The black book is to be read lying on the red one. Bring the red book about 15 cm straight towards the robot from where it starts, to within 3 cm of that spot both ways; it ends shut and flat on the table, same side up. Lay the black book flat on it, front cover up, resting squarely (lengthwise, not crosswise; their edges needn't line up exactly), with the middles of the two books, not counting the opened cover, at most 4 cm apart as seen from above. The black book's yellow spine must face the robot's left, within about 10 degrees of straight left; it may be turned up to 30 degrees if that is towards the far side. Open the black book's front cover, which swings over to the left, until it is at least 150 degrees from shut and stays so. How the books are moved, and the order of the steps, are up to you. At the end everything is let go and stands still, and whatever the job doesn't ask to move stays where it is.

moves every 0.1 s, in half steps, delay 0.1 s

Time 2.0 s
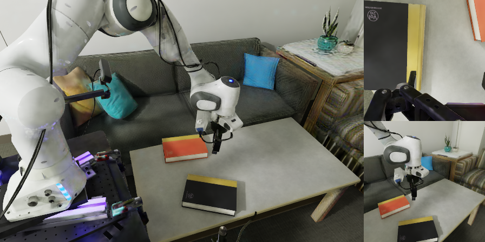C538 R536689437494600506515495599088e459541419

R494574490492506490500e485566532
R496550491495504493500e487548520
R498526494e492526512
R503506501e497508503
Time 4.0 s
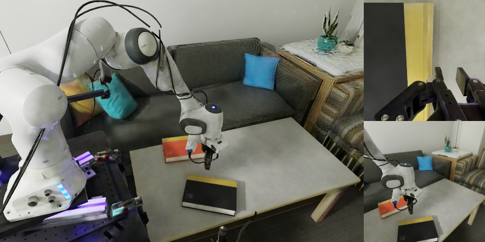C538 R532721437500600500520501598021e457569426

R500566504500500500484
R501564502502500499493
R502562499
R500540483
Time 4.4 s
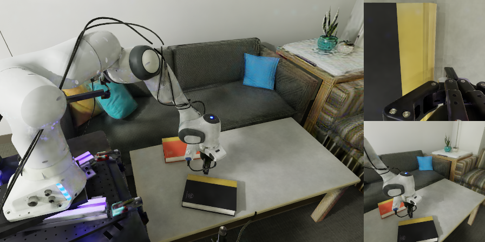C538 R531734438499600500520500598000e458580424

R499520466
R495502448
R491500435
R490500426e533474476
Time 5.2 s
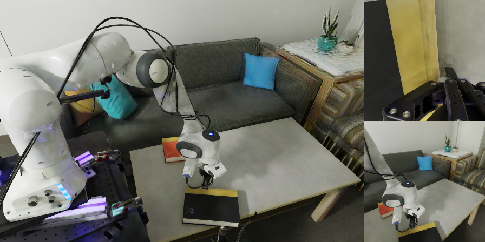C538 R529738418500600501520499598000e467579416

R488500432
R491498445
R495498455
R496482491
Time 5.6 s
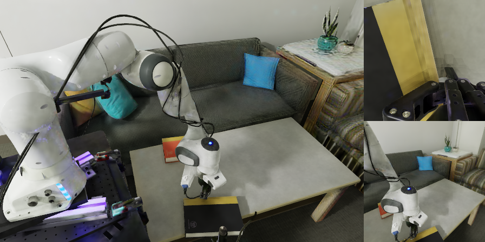C538 R527738406499600501520499598000e471576412

R498466516
R500438522
R497424510
R496418495
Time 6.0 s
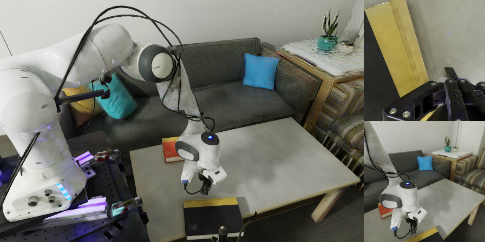C538 R527730408500600501520499598000e471569413

R497420497
R496452500
R491486499
R494508496
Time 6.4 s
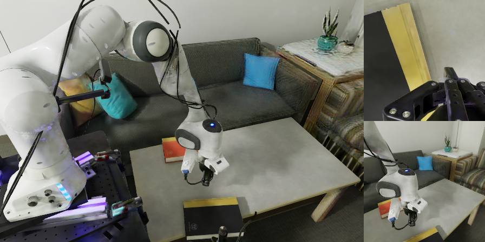C538 R527717409500600501520499598000e469556414

R500506496
hold
hold
hold
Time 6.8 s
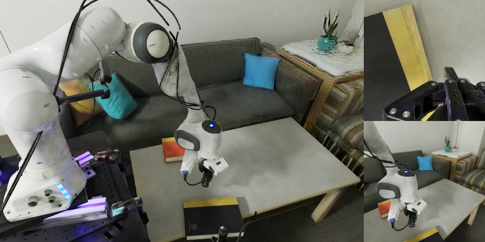C538 R527718408500600501520499598000e469557414

hold
R494502500e495502504
R483510507503498507500e494508507
R465522516508494514500e492514512
R455532527516490519500e490524513
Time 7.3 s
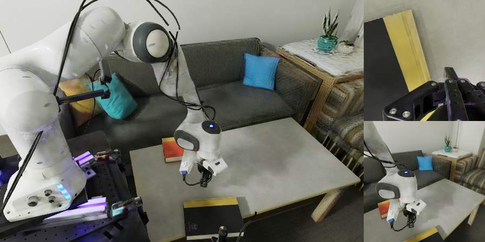C538 R524719409496600502519499598000e469558415

R446536539523488521500e491530514
R442532555530486520500e487534516
R444526570533484519500e484534519
R447520583541482516500e482538520
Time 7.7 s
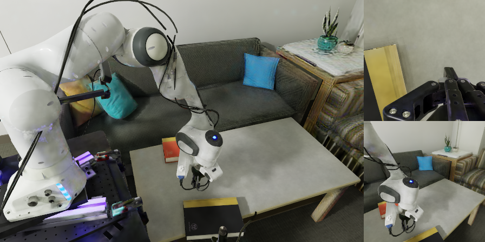C538 R512725418480596518511484598000e467563418

R453512592546482514500e481542518
R464502598550482508500e481540516
R471492600551482503500e483536516
R476484598549482498500e480534514
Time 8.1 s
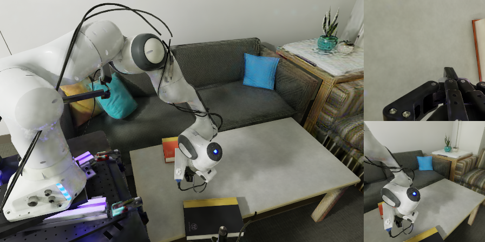C538 R502726438467583545501453588000e464570421

R483478587543484496500e482530514
R490476573536488494500e485524510
R495480553528490495500e490520506
R499490530518494497500e494514502
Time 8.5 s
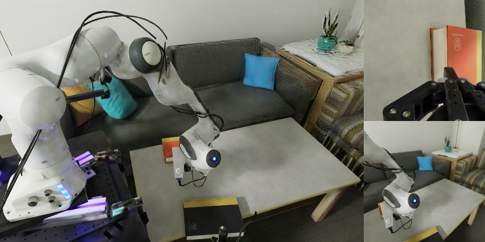C538 R498722455463568563491430570000e461575423

R503498512508498499500e498510501
R501500504
hold
hold
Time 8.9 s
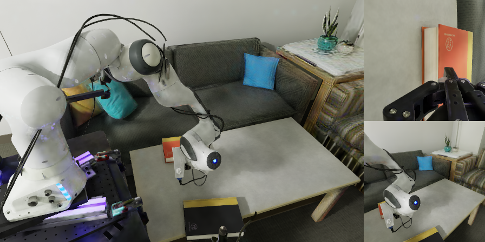C538 R498721457462565566489426566000e460576423

hold
hold
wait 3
R490522513500498500538
R479544528500496500538
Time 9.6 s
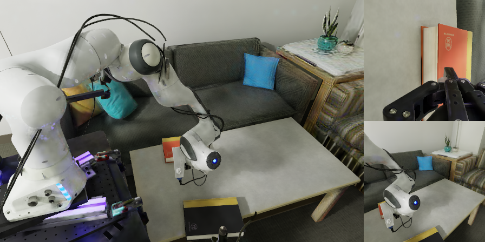C538 R498721457462564566489426566002e460577423

R470562538499496498535
R474562538499498498525
R487536533500500500516e506528487
R497520531500500500507e513514484
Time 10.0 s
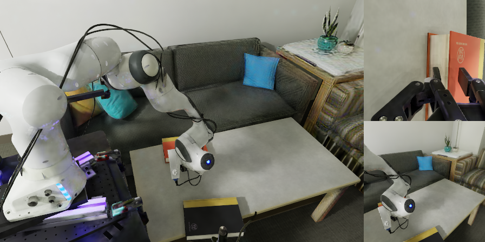C538 R492732464461565565487426566035e457585423

R502500527
R500492526
R496486517
R497480510
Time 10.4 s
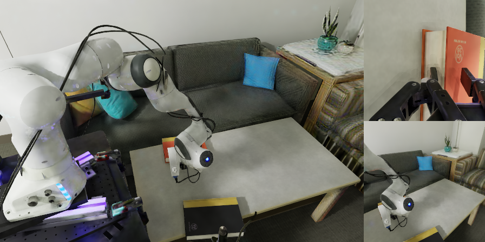C538 R492732469461565565486426566038e458585422

R499472507e512470497
R500470504e516466496
R499448509510500503500
R498422516521500504500
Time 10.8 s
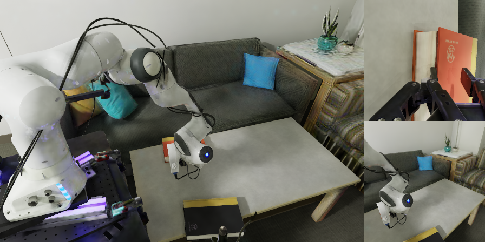C538 R491727470461565565487426565038e459579423

R496418523524500506500
R495434526521500504500
R494478522514500503462
R495504515512500502462
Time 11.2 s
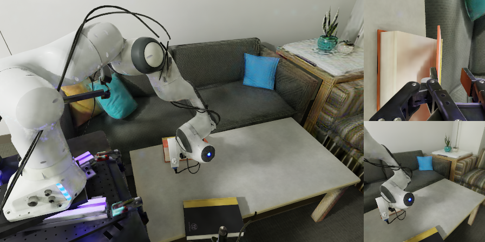C538 R491713474459553574489416554036e463572422

R500518511510500503465
R502516510510500503476
R506508509507500501485
R504506505504502500495
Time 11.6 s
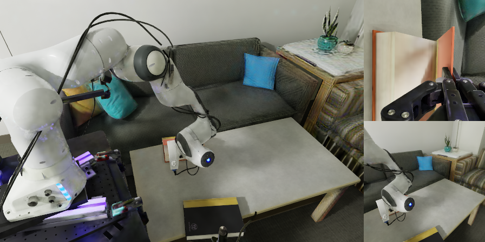C538 R490715476458548577490413549005e464576420

R505508502
R505508502
R505506502
R504504505
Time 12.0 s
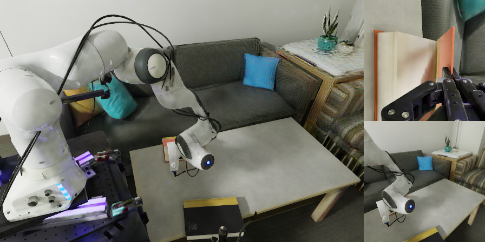C538 R490716475458546578491412547004e465578419

R504502505
R504502505
R504502505
R504502505
R504502505
R504502505
R504502505
R504502505
R504502505
R504502505
R488502496499498498496
R471502486
R445502470500494500496
R428500460499492503496
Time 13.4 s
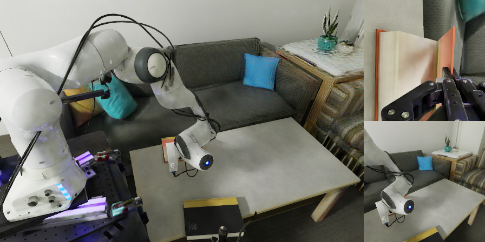C538 R487717474458547578490413547004e464577419

R447498469499494503496
R450498471500494500496
R441498465499492498496
R444500466500494500496
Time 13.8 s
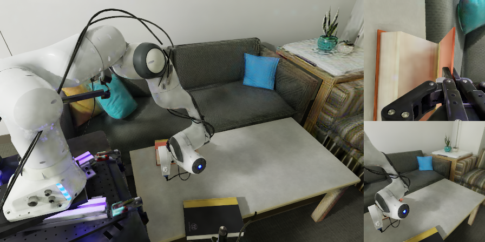C538 R477717468455547576489412547005e463574421

R444500468498494501496
R453500474500494500496
R446500468500492500496
R461500477
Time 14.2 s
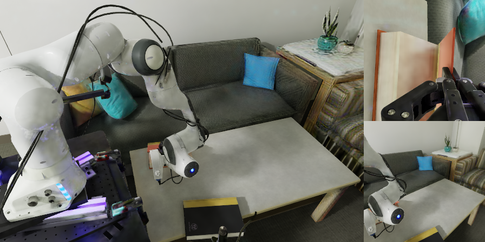C538 R468716463453546575488412547005e462572422

R472500483
R473500485
R467500481499496498496
R470502484
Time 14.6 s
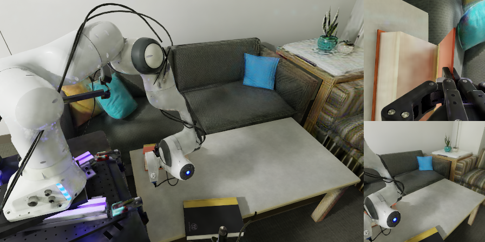C538 R463716460452546574487412546005e462571422

R478502487497494499496
R478502487
R475502486
R474504484
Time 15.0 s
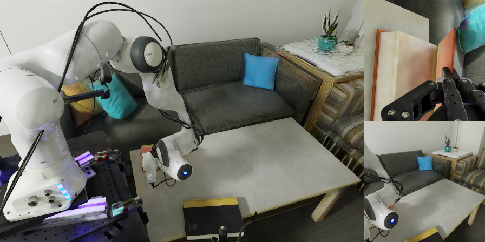C538 R460716458451547574486412546005e461570423

R478504487
R484504491
R486504493
R489504494
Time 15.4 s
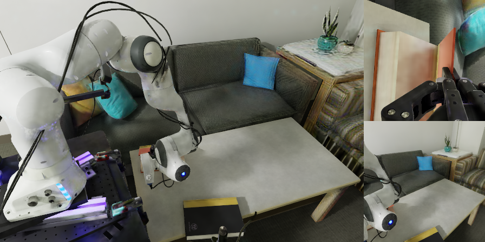C538 R459716457451547574486413546005e461570423

R489504494
R491504493
R491504495
R491504495
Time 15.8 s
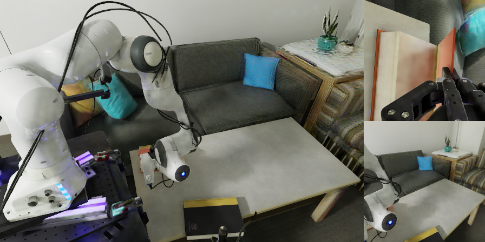C538 R458716457451547573486413546005e461570423

R492502497
R494502496
R494502496
R495502498
R495504498
R495504498
R495504498
R495504498
R495504498
R495504498
R495504498
R502526478503514501536
R508548460504528500536
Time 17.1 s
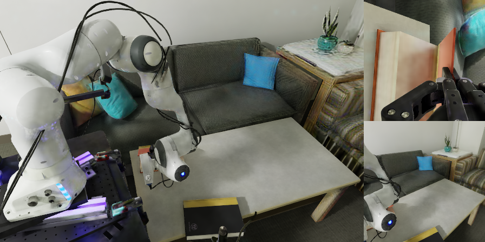C538 R458716456451547574486413547005e461570423

R509542464504526500534
R515530479490510497524
R522534491470500495515
R509540494459498495500
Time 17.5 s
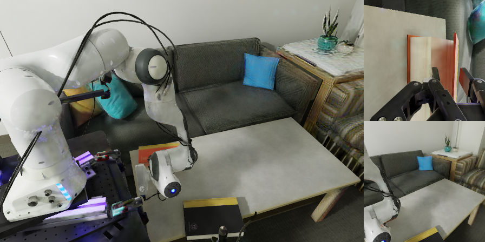C538 R459726448461552576491415553037e464576420

R500536494464502495500
R509520496472504494500
R514508503480504497500
R537466513491502499500
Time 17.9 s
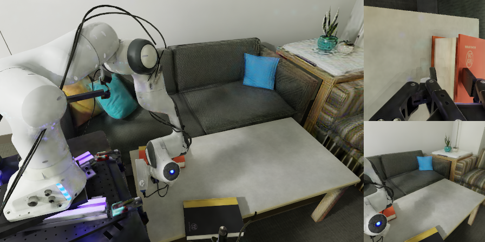C538 R459733446463571560487432572040e456572427

R562430521
R587408508
R583416486
R564454460
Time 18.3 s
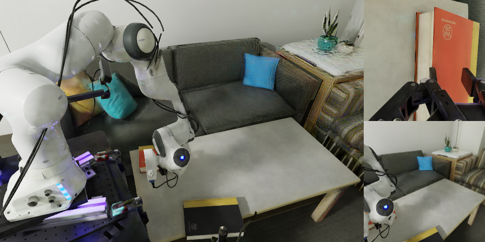C538 R471721448464573558486434574040e456563427

R552476451503504503500
R543486446
R542488444503502501511
R542490444503502501511
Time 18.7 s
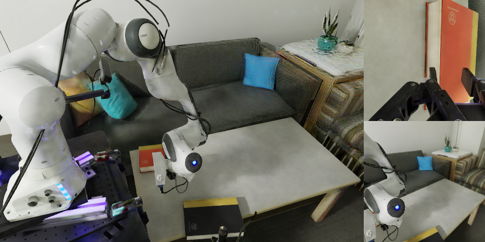C538 R481716437464572559487434574041e461560423

R540494443503502501508
R525498466
R528496467503502501506
R531496460502502499506
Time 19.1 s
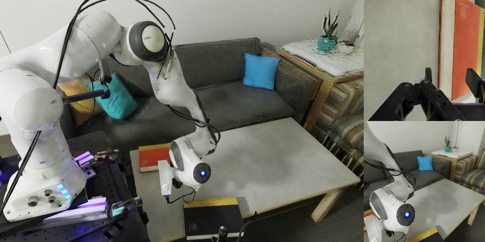C538 R487715426464572560487433573052e466561418

R542496438
R529494460
R529496465503502503506
R531498460501500502506
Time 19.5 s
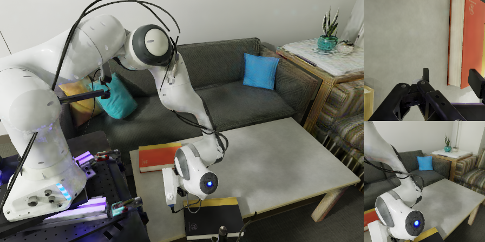C538 R493715416465572560488433573058e470563414

R541496441
R530494462
R528494463504504500506
R531498458502502499506
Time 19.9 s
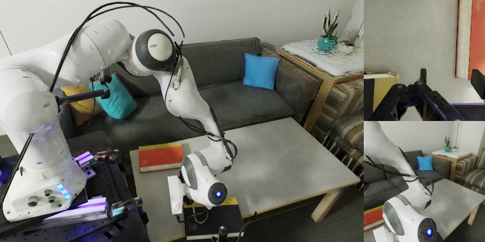C538 R498714407465572560488433573064e474565409

R540498439
R530494462
R528496463503502501506
R531496458501502502506
